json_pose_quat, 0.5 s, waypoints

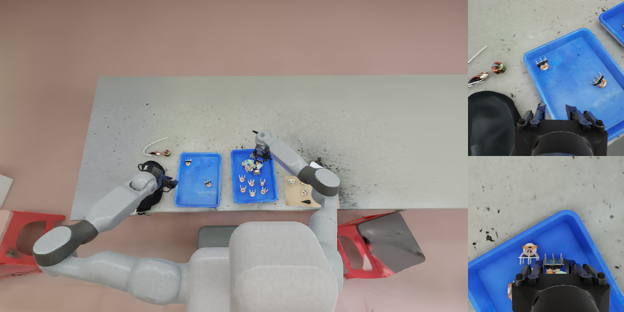R 601 -133 30, 9 -1 -100, -43 -90 -3, 38. L 444 335 137, 38 -20 -90, -48 -88 0, 39. Camera 58 30 1336, 40 -1 -92, -1 -100 0
{"right": {"position": [0.601, -0.133, 0.030], "rotation": [0.006, -0.975, 0.219, -0.044], "gripper": 0.038}, "left": {"position": [0.444, 0.335, 0.137], "rotation": [0.053, 0.946, -0.239, 0.212], "gripper": 0.039}}

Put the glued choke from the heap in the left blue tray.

{"right": {"position": [0.605, -0.135, 0.034], "rotation": [0.007, -0.975, 0.219, -0.043], "gripper": 0.000}, "left": {"rotation": [0.052, 0.948, -0.235, 0.209], "gripper": 0.040}}
